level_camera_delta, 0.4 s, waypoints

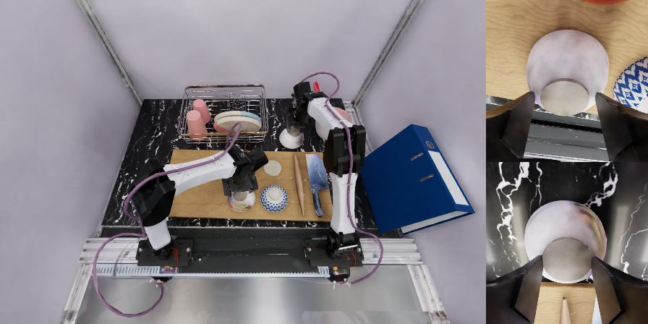R 229 784 635, -1 92 40, 100 1 0, 55. L -22 773 326, -7 97 24, 98 1 21, 71. Camera 854, -1 86 51, 100 1 0

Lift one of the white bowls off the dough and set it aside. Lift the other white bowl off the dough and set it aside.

R502503497499499498522 L500501496500500500471
